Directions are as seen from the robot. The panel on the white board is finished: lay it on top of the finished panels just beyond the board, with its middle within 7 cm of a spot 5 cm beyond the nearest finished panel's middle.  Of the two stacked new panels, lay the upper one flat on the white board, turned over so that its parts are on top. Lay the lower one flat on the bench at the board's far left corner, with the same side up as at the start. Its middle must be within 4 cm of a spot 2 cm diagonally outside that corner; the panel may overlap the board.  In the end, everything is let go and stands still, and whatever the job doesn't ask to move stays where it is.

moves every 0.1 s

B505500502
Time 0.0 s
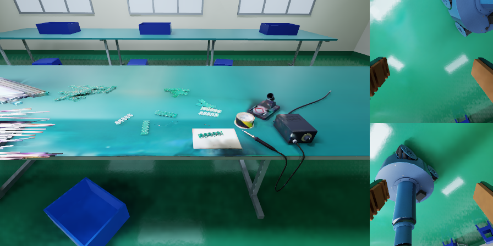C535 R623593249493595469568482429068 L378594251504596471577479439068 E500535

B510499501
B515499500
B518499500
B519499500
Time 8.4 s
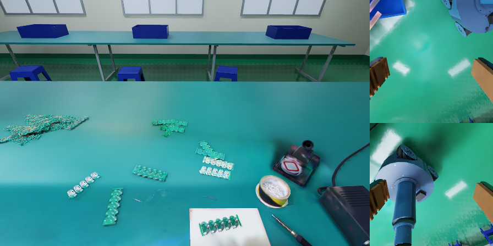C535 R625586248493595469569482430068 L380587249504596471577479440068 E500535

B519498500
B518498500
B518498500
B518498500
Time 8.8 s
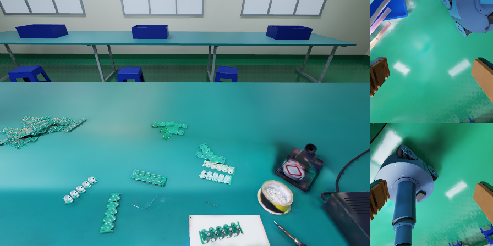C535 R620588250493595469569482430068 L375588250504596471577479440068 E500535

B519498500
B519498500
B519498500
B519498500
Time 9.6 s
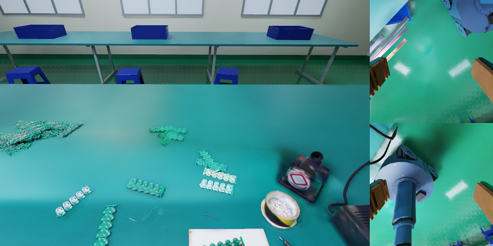C535 R622589247493595469568482429068 L376590250504596471577479439068 E500535

B519498500
B519498500
B519498500
B519498500
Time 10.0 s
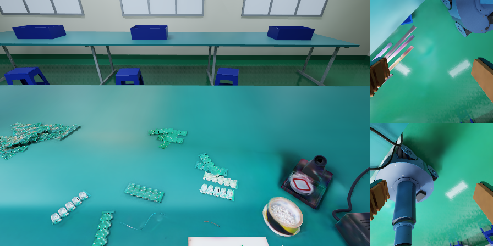C535 R623585250493595469570482431068 L378586248504596471578479441068 E500535

B518498500
B518498500
B518498500
B519498500
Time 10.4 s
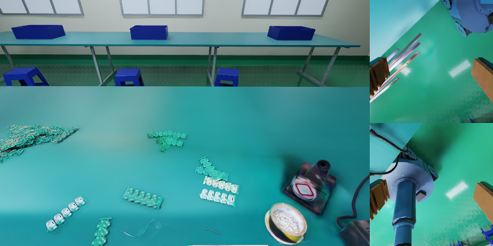C535 R622591246493595469569482430068 L377591247504596471577479440068 E500535

B519498500
B519498500
B519498500
B518498500
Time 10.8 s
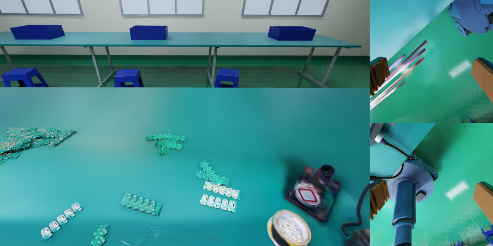C535 R619587253493595469568482429068 L374588255504596471577479439068 E500535

B518498500
B513499500
B509499500
hold
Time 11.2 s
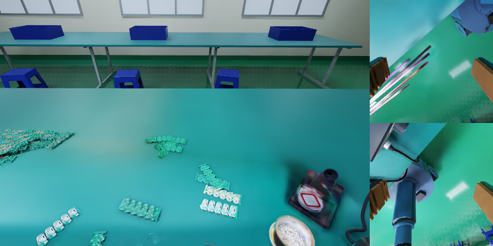C534 R624589249493595469569482429068 L378589251504596471577479440068 E500535

hold
hold
hold
hold
E500655
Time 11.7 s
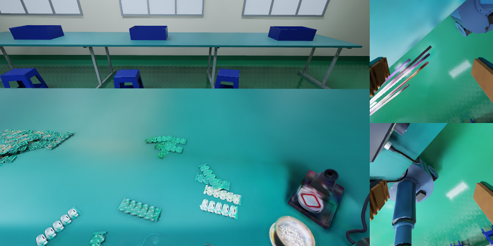C534 R624589249493595469569482429068 L378589251504596471577479440068 E500539

E500655
E500610
E500539
E500506
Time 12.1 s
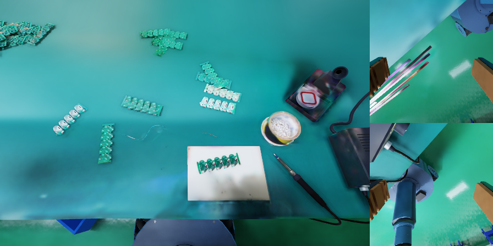C566 R623580248493595469568482429068 L377581250504596471577479439068 E500566

hold
hold
R494500507501501500483
R488500513501502499483
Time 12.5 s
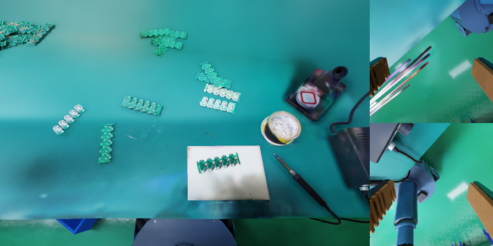C566 R621580250493595470567483428056 L377581250504596471577479439068 E500566

R477501524502504498492
R467501534503506498500
R460501536504506498500
R457502536504506498500
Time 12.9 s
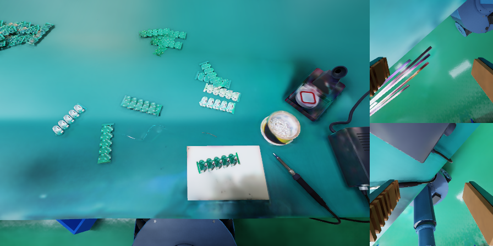C566 R606580264492597476559485421051 L377581250504596471577479439068 E500566

R455503535504506498500
R453505533504506498500
R452507529504506498500
R451508527504506497500
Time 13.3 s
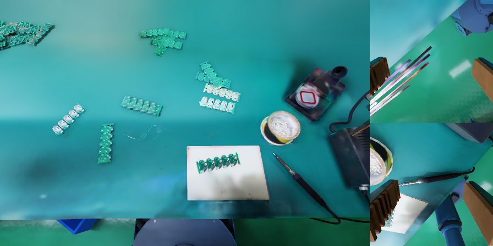C566 R586582278493598483550488414051 L377581250504596471577479439068 E500566

R448510523504506497500
R447512519504506498500
R448516513504506498500
R447519509504506498500
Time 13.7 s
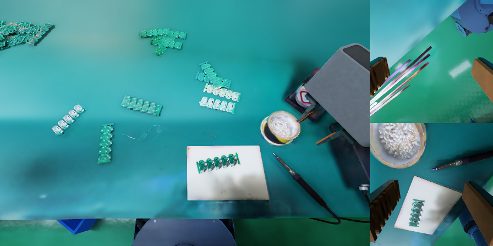C566 R564588286495599490539492408051 L377581250504596471577479439068 E500566

R448521503504506498500
R449524496504506498500
R451527490503506498500
R453529485503505498500
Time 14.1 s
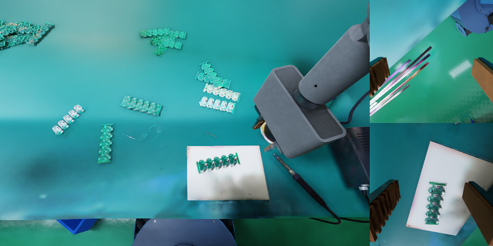C566 R542599284497600496528497404050 L377581250504596471577479439068 E500566

R458529480503505498500
R462529478503504498500
R473521483502502499500
R483514488501502499500
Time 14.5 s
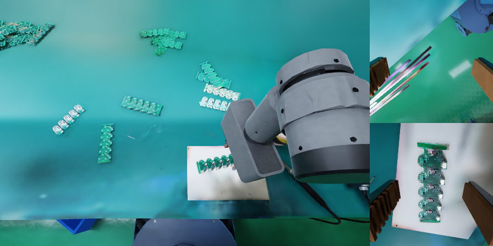C566 R529610276499600499522499402050 L377581250504596471577479439068 E500566

R492507494
R498502498
hold
hold
R498503501
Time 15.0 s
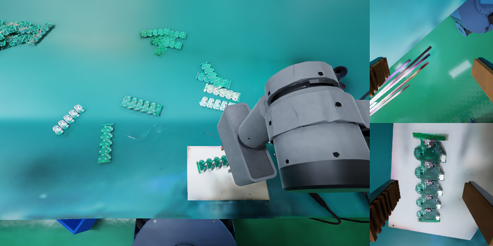C566 R527611275500600499521500402050 L377581250504596471577479439068 E500566

R497507501
R497510500
R498511500
R499511500
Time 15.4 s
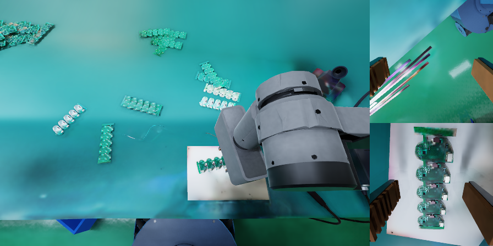C566 R526615276500600500521500402050 L377581250504596471577479439068 E500566

R499510500
R500508500
R500506500
R500503500
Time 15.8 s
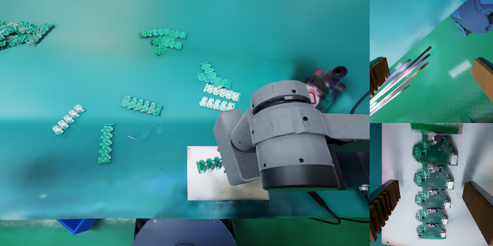C566 R526618276500600500521500402050 L377581250504596471577479439068 E500566

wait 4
R500501500
R500502500
hold
R500501500
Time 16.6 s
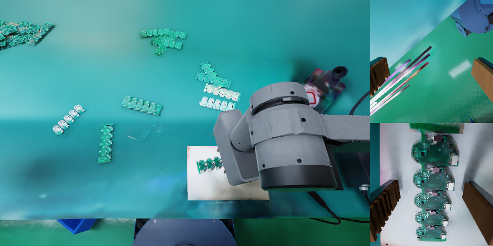C566 R526618276500600500521500402050 L377581250504596471577479439068 E500566

R500502500
R500502500
R500502500
R500502500
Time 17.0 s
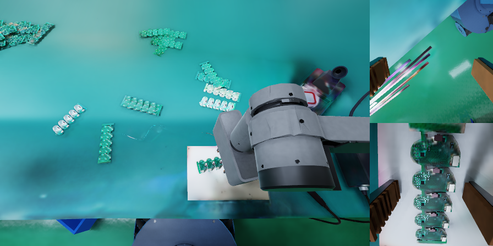C566 R526619276500600500521500402050 L377581250504596471577479439068 E500566

R500502500
R500502500
R500502500
R500502500
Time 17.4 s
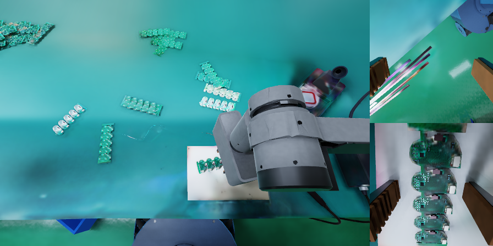C566 R526620276500600500521500402050 L377581250504596471577479439068 E500566

R500502500
R500502500
R500500500
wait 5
R500500500500500500495
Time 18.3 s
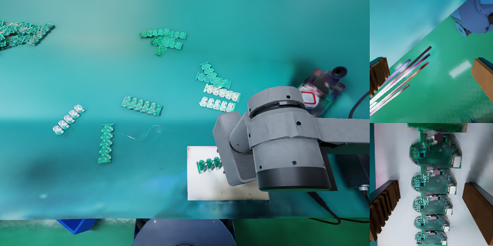C566 R526620276500600500521500402049 L377581250504596471577479439068 E500566

R500500500500500500495
R500501500500500500491
R500501500500500500491
R500500500500500500491
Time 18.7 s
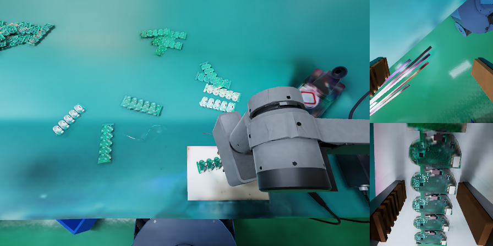C566 R526620276500600500521500402040 L377581250504596471577479439068 E500566

R500500500500500500491
R500501500500500500491
R500501500500500500491
R500500500500500500495
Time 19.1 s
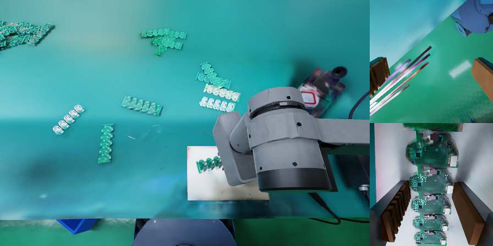C566 R526620276500600500521500402033 L377581250504596471577479439068 E500566

R500500500500500500495
R500500500500500500495
R500501500500500500505
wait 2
R500495500
R500491500
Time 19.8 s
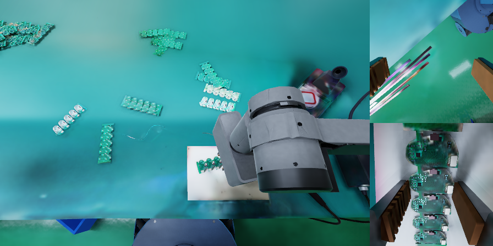C566 R526619276500600500521500402033 L377581250504596471577479439068 E500566

R500485505
R500479511
R500481512
R500486510
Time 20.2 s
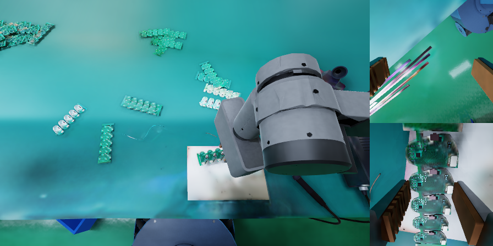C566 R526613280500600500521500402033 L377581250504596471577479439068 E500566

R500493505
hold
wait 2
B504497500
B507494500
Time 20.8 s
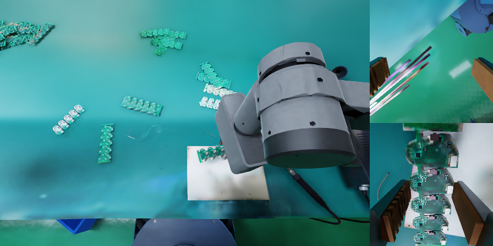C566 R526611281500600500521500402033 L378581251504596471577479439068 E500566

B511492500
B513491500
B510493500
B506495500
